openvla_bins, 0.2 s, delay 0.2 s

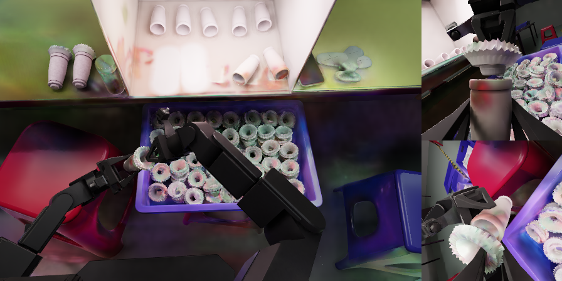R -164 47 828, -77 38 52, 54 -7 84, 17. L -218 64 861, 87 -48 12, 48 88 6, 46. Camera 750, 3 -42 -91

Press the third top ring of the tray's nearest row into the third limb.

128 128 128 128 128 128 0 128 128 128 128 128 128 2
